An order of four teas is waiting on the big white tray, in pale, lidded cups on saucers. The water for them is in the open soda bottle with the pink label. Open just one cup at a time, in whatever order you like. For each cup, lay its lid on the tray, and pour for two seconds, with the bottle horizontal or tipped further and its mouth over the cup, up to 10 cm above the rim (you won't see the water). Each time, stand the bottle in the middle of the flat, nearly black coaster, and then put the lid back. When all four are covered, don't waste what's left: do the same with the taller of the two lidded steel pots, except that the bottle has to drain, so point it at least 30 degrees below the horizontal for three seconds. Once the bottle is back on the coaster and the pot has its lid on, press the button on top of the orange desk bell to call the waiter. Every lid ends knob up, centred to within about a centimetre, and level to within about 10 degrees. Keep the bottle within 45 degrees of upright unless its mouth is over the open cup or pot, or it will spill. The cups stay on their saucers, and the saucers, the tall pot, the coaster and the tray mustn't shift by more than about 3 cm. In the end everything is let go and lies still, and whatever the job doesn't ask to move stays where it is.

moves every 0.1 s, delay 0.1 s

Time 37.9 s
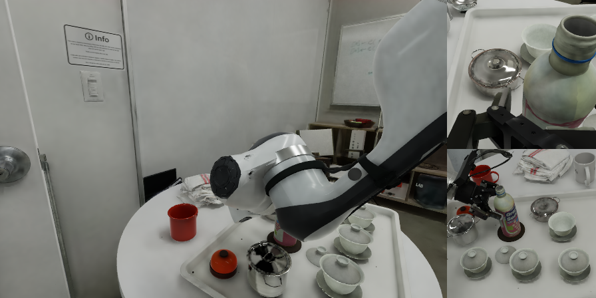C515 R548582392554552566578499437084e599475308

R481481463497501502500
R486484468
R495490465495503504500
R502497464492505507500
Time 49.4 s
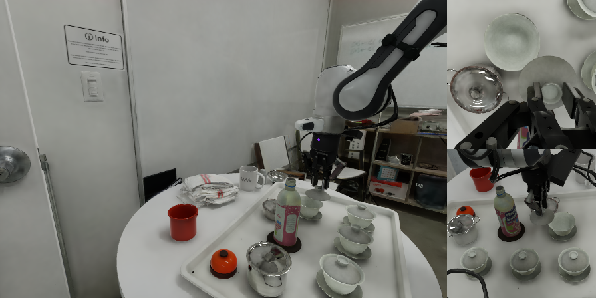C515 R576575411500600500558500418024e638435346

R499519531
R497520524
R496518518
R496518516
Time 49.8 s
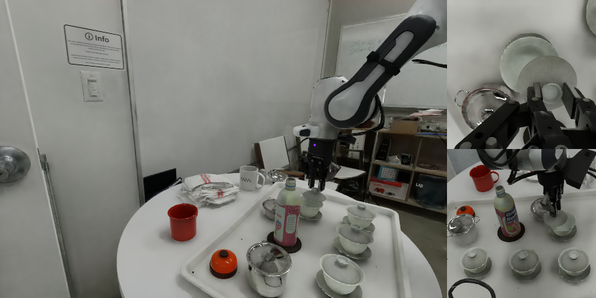C515 R577581419501600500558500418024e636441351

R497516514
R497514513
R497510511
R496509509
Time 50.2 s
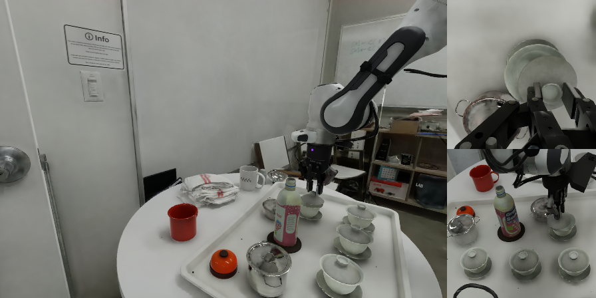C515 R578585421501600500558499418024e635444353

R496509508
R496509507
R496510507
R496510507
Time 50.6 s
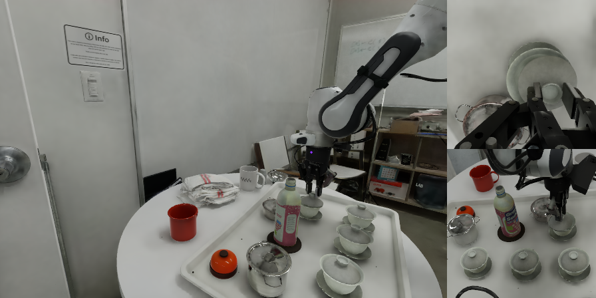C515 R578588422501600499558499418024e634446355

R496507507
R496505506
R496503506
R496502505
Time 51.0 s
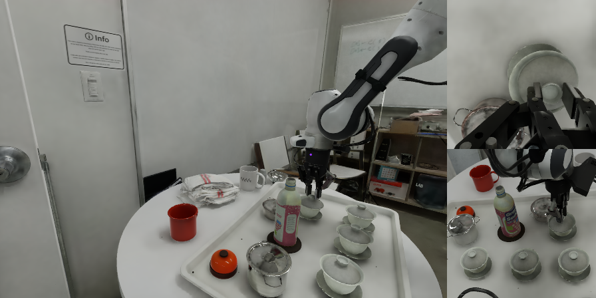C515 R578589422501600499558498418024e634447355

R496501505
R496501505
R497502505
R498502504
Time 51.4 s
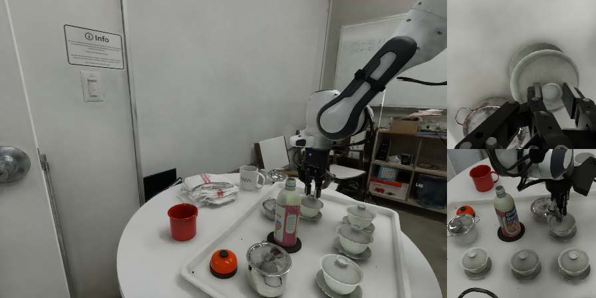C515 R577589423501600499558499419024e634448356

R498501502
R499500501
hold
hold
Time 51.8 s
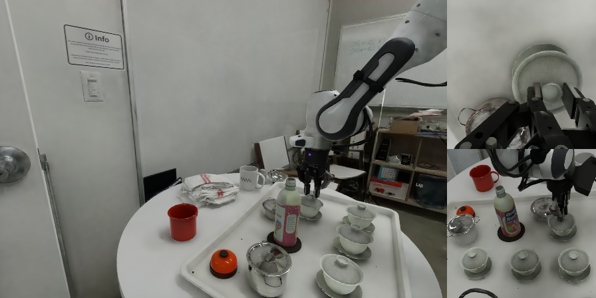C515 R577590424500600499558499419024e634448356

hold
hold
hold
hold
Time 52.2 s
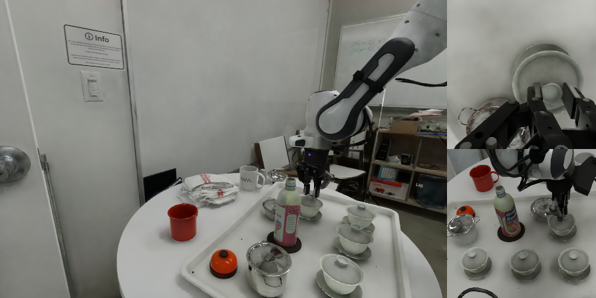C515 R577590424500600500559500419024e633448356

hold
hold
R500500499500500500521
R500501499500500500521
R500500499500500500521
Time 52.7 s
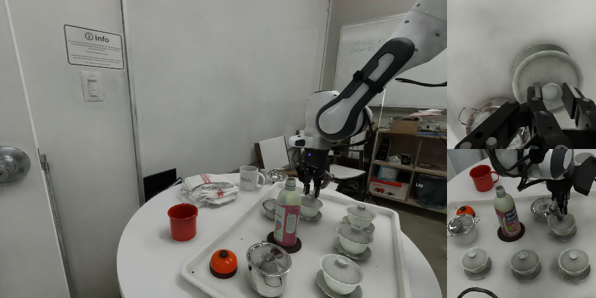C515 R577590424500600500559500419028e633448356

R501500499500500500514
R504492498500503500505
R508484496500505500500
R515478493500510500500
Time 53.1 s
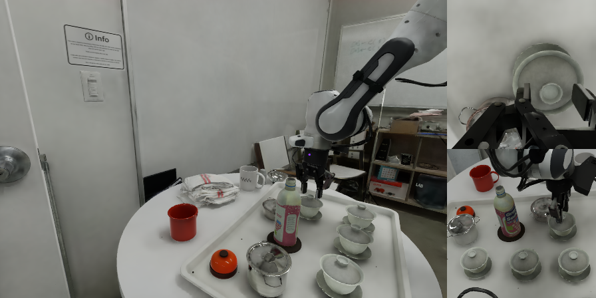C515 R577589424500600500558500418045e634447355

R521473489500514500500
R530473482500519500500
R536474478500522500500
R540479474500525499500
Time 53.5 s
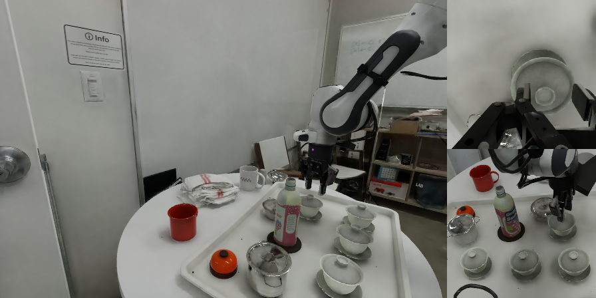C515 R582585423499600500545500410045e636443353

R543483472499526499500
R544488471499527500500
R545492470500527500500
R545496470500526500500
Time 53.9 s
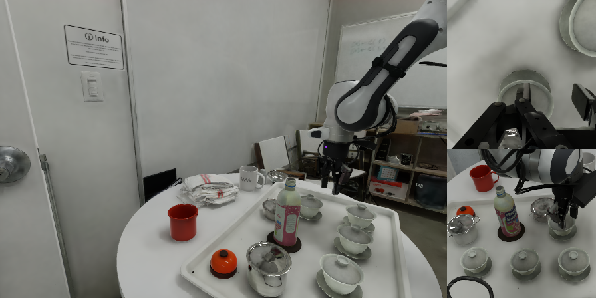C515 R592583419500600500524500403045e638438350

R543497471500524500500
R534497474500519500500
R528497477500516500500
R522497480500513500500
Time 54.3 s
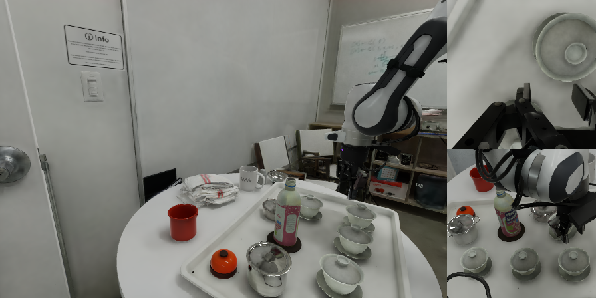C515 R603585415500600500502500400045e641434348

R518498481500511500500
R516498483500510500500
R512497485500508500500
R510497487500506501500
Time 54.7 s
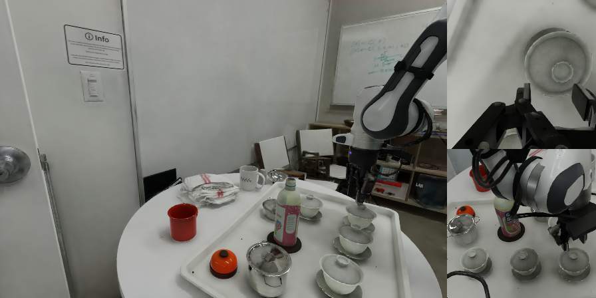C515 R608586412500600500491500400045e642433347

R508497488500505501500
R508498489499504501500
R509499489499504500500
R508499490499504500500
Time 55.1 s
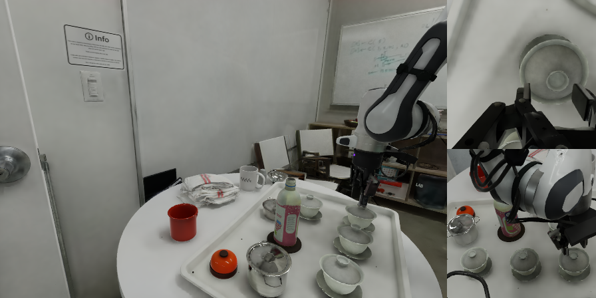C515 R610588410500600500487500401045e642433347

R506498492500503500500
R504497493
R503496493
R503496493
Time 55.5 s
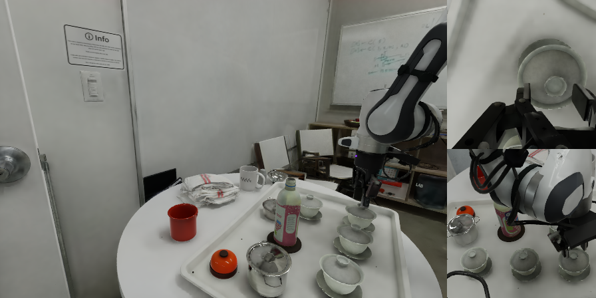C515 R611588410501600500485500401045e642433347

R503496493
R502496494
R501495495
R500496497
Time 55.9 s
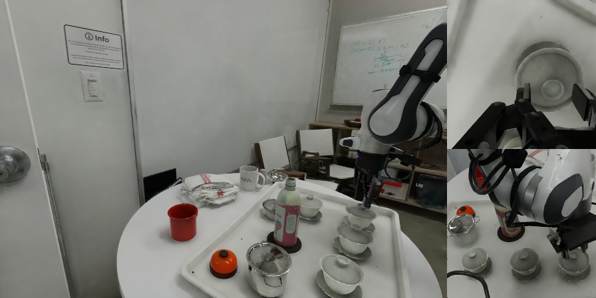C515 R612588409501600500484500401045e642432347

R499497498
hold
hold
hold
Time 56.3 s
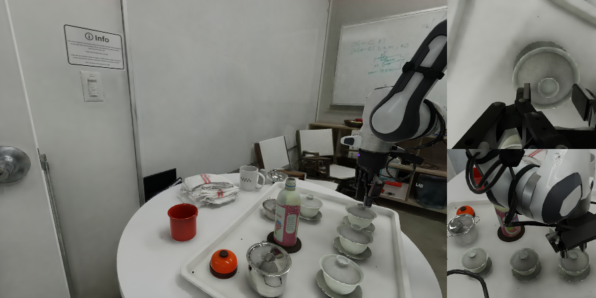C515 R612587408500600500484500401045e643431346

R501502501
R501501501
R501501502
R501501501
hold
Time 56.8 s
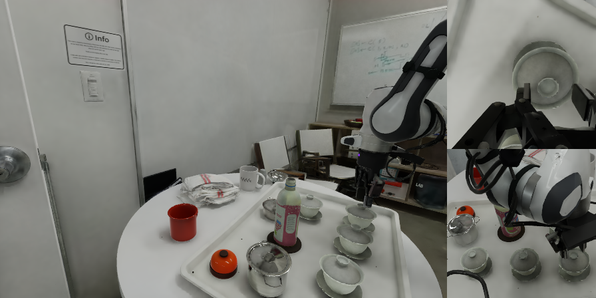C515 R612587408500600500484500401045e643431346

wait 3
R499505501
R499509501
R500512501
R500514502
R499512503
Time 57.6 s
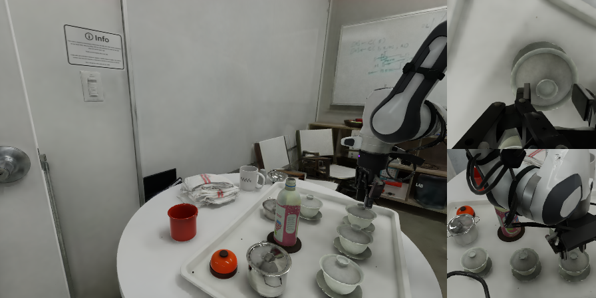C515 R612588407500600500484500401045e643432346

R499509504
R498507505
R497505505
R497504505
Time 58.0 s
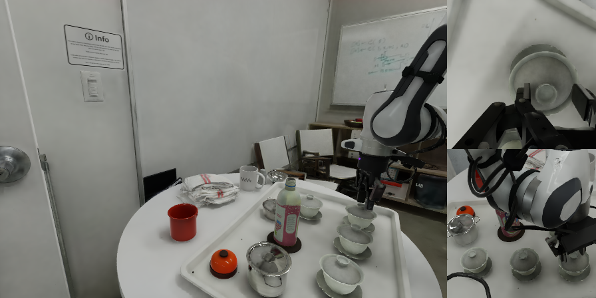C515 R613589407501600500484500401045e642433347

R497504505
R498504505500500501460
R498504504500500501460
R499503503500500500460
R499502501500500500466
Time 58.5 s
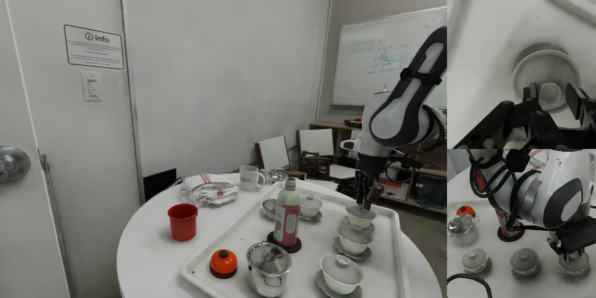C515 R612590408500600500484500401025e642433348

R499501500500500500474
R500501499500500500474
R500499499500500500474
R500497498
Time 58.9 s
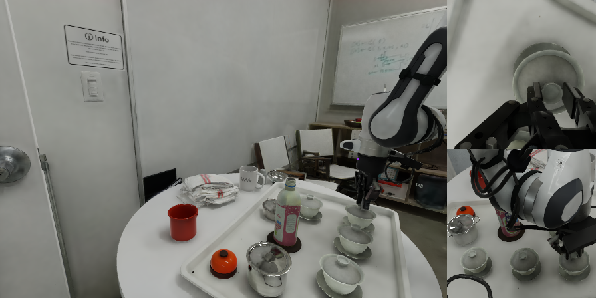C515 R612590408500600500484500401025e642433348

R500491499
R500486499
R500479499
R500473498
R501474497
R503478494
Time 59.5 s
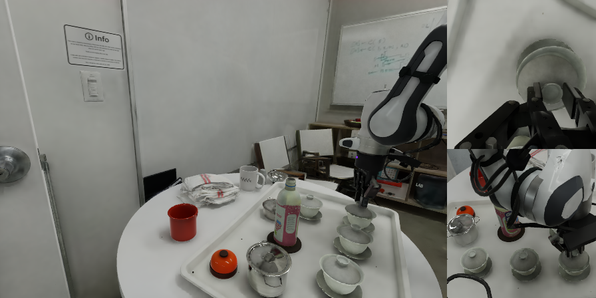C515 R611588410499600501484501401025e643433347

R504483492
R505487491
R506489491
R506489491
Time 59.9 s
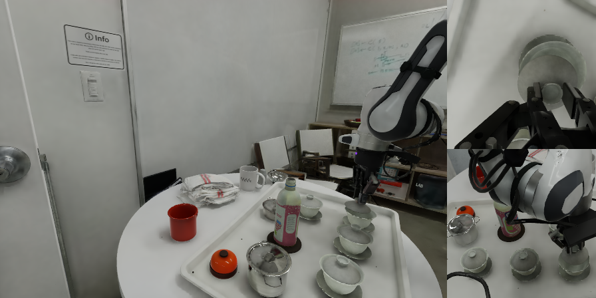C515 R611586410499600501484501401025e643431346

R505489492
R504491493
R503494495
R503497497
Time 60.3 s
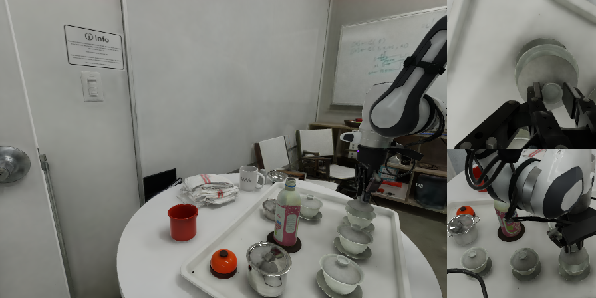C515 R611584408500600500484500401025e644430345

hold
R500502501
R499503502
R499503502
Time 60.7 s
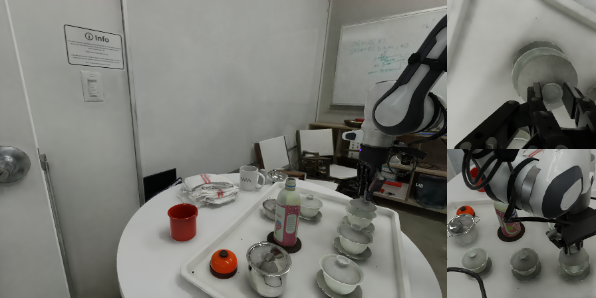C515 R612583407500600500484500401025e645429344

R498503502
R498503502
R498502502
R498502502
R499502502
R492496501500504500490
R486490501500508500490
R477480499500515500490
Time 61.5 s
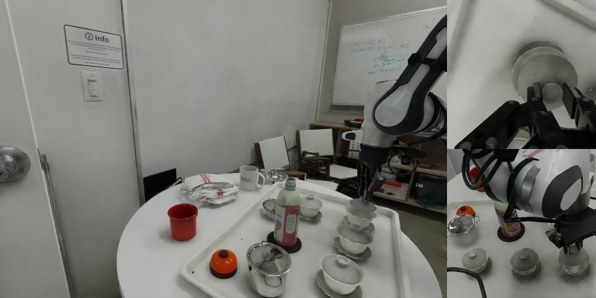C515 R612583407500600500482500402025e645428343

R471470498500520500490
R467464496499524500490
R465461494499526501490
R464468493499528501490
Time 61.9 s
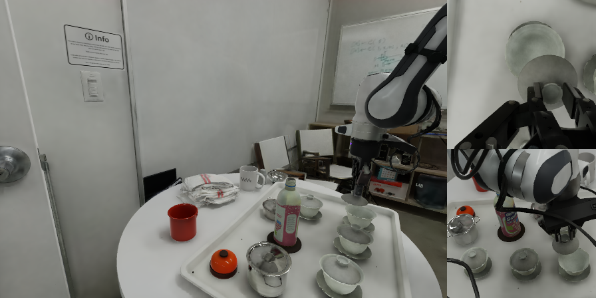C515 R601576407500600501460501408025e642427338

R464476492499529500490
R466494491499529500490
R467509490499529500490
R472526492499528500490
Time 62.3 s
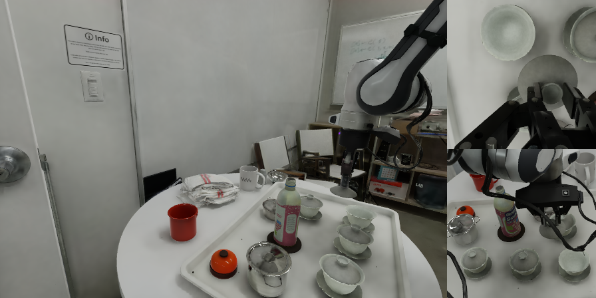C515 R591571403500600501436501423025e639426334

R475540494499527500490
R481538500500521500490
R484543503500521500490
R484545504501521501490
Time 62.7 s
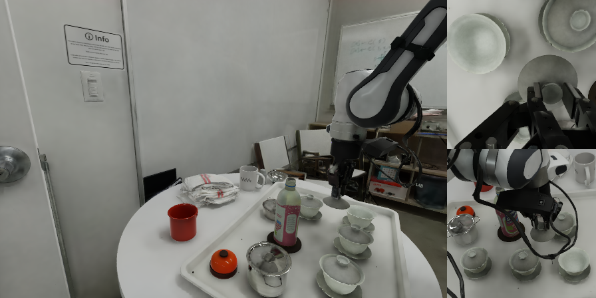C515 R586579400501600499421501439025e634431335

R485540504501519501490
R486539503501516501490
R488536503501513502490
R489532503501511502490
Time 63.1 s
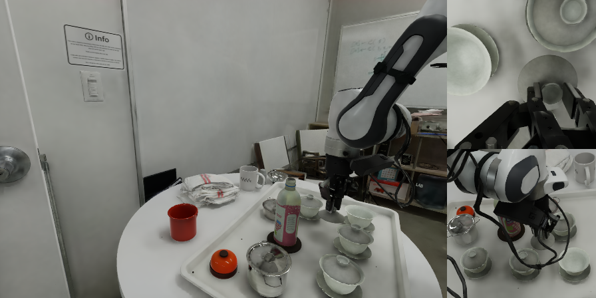C515 R583591399502600500411502455025e626439337

R490527504500509502490
R491523504500507502490
R492516504500505502490
R493513504500504503490
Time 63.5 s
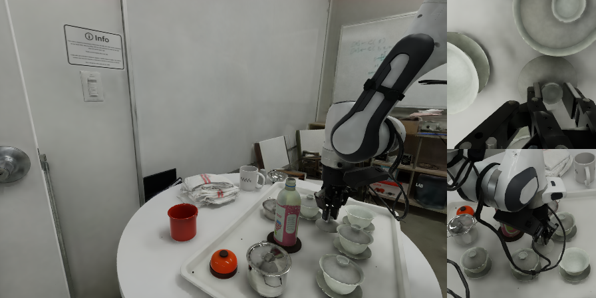C515 R582597399502600500408502460025e622444339

R494512504500504503490
R495512503500504503490
R495513503500503502490
R495514503500503502490
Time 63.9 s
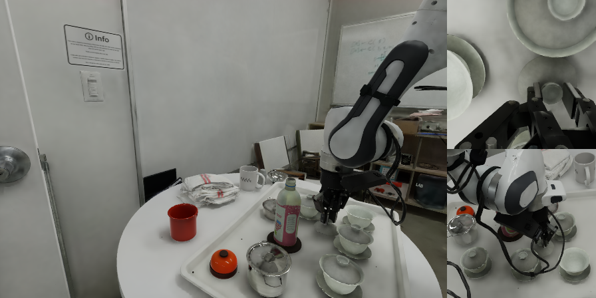C515 R582599399502600500407502462025e621446339

R495513504500503502490
R495510504500502503490
R496507504500502503490
R496505504500502503490
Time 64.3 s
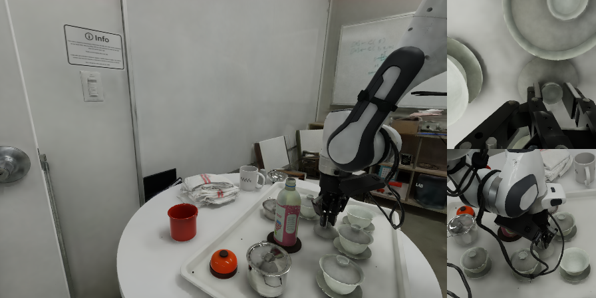C515 R582602399503600500407502463025e620447340

R496503504500502503490
R496503503500502503490
R497503503
R499503502
